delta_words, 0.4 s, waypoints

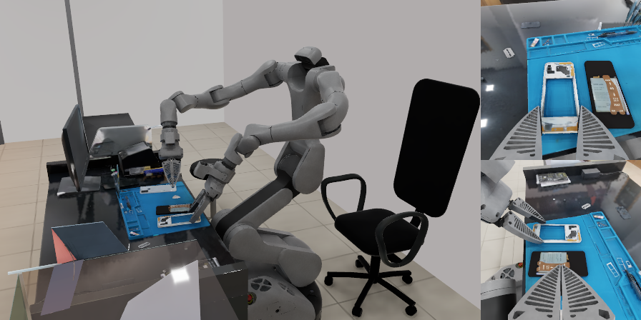R -277 709 1649, 10 80 -59, -99 0 -17, 0. L -185 778 1514, -57 82 -9, -17 0 99, 70. Base. Camera 802, 0 34 94, 100 0 0

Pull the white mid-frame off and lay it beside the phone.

R near 1 L right 1 down 2 tipaway 0 close 10 B500500500
